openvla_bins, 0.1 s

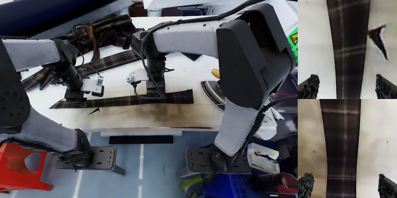R 24 -38 603, 2 51 86, -6 -86 51, 74. L -264 -2 611, 2 52 85, 4 85 -52, 64. Camera 562, -2 -51 -86

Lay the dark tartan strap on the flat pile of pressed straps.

129 132 134 129 128 127 200 128 131 132 128 127 126 176
